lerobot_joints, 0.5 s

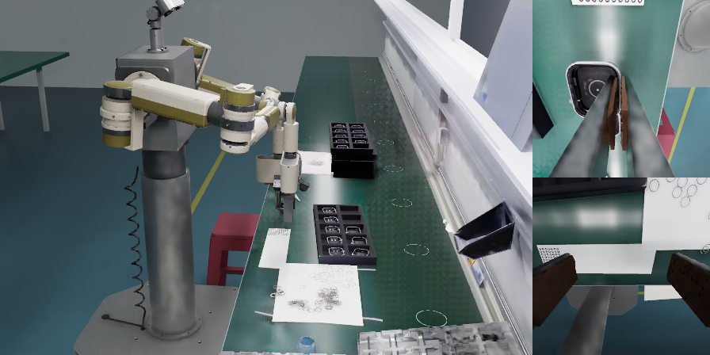R joints -7 66 -104 -96 -89 -100, 413 -160 150, 0 0 -100, 0 -100 0, 84. L joints 22 72 -105 -68 89 3, 359 110 58, 0 -1 -100, -100 1 0, 3. Camera 516 -1839 869, -10 93 -34, 99 10 0
{"right_j1.pos": -6.6, "right_j2.pos": 65.7, "right_j3.pos": -104.3, "right_j4.pos": -96.4, "right_j5.pos": -89.0, "right_j6.pos": -99.9, "right_grip.pos": 100, "left_j1.pos": 22.4, "left_j2.pos": 71.9, "left_j3.pos": -104.9, "left_j4.pos": -67.9, "left_j5.pos": 88.6, "left_j6.pos": 3.3, "left_grip.pos": 3}

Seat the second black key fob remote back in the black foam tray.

{"right_j1.pos": -6.6, "right_j2.pos": 65.7, "right_j3.pos": -104.3, "right_j4.pos": -96.4, "right_j5.pos": -89.0, "right_j6.pos": -99.9, "right_grip.pos": 100, "left_j1.pos": 19.1, "left_j2.pos": 71.9, "left_j3.pos": -106.1, "left_j4.pos": -71.1, "left_j5.pos": 89.3, "left_j6.pos": 2.0, "left_grip.pos": 0}
